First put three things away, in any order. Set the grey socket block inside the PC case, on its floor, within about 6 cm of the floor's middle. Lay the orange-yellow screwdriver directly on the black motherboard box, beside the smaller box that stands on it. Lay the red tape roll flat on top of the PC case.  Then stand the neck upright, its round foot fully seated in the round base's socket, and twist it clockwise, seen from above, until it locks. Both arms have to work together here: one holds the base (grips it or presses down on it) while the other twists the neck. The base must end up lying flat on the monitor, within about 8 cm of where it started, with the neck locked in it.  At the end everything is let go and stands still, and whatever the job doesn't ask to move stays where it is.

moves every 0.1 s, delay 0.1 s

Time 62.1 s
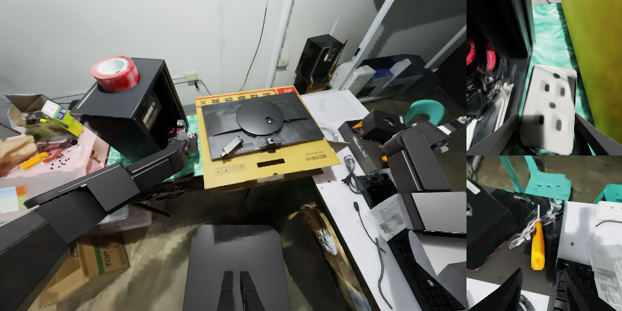C561 R659611324569569523533499405041e619584243 L448648355494571570600501507053e407581272

L497493500502501501460
L499492501
L498493501
L499493501
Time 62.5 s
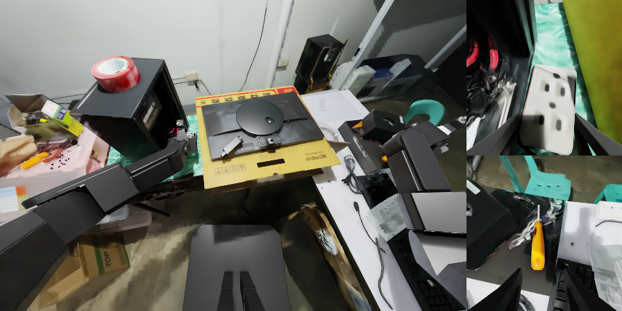C561 R659611324569569523533499405041e619584243 L448648355494571571600501507053e406581271

L498495501
L499496501
L500498500
hold
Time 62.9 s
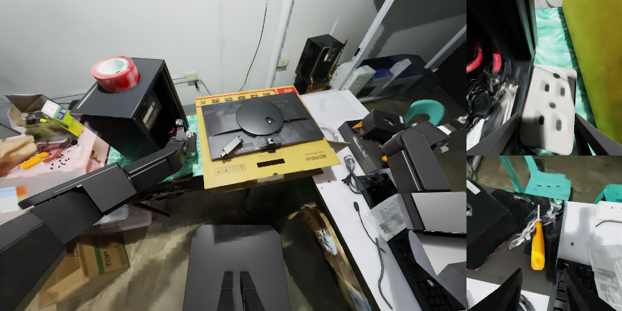C561 R659611324569569523533499405041e619584243 L447647355494570571600502506053e405580271

hold
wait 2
L501491501498500499490
L502484502496499498490
L501476505498495498490
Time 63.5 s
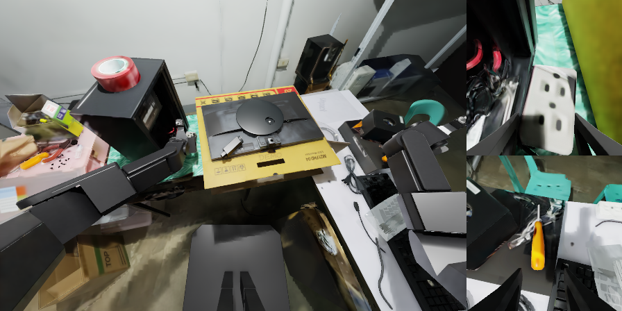C561 R659611324569569523533499405041e619584243 L447646354494572569600502507053e405580271

L501473507499491497490
L499480503499486497490
L495485502500480497490
L497487502501478496490
